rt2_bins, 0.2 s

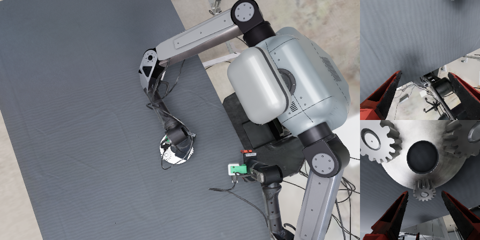R 314 7 41, -15 15 -98, -73 -68 1, 62. L 146 148 75, 7 -35 -93, -34 -89 31, 90. Camera 449 189 1406, -11 -22 -97, -91 42 1

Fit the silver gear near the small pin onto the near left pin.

0 128 127 140 128 127 128 80 128 128 128 128 128 128 2
